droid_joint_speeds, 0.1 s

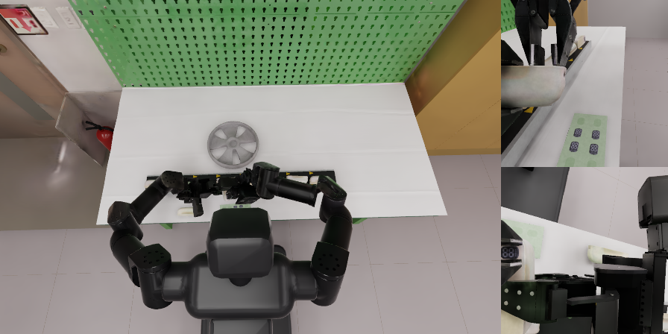R joints -58 -25 88 -95 -24 40 41, 385 66 167, -9 50 -86, 98 21 2, 12. L joints -42 44 -71 -69 -58 -48 8, 425 91 139, 15 -85 -51, -10 50 -86, 39. Camera -23 -20 1427, 40 -1 -92, 0 -100 1

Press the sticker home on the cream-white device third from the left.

[-0.02, -0.01, -0.01, 0.00, 0.01, -0.02, 0.01, 0.74, 0.00, 0.00, 0.00, 0.00, 0.00, 0.00, 0.00, 1.00]
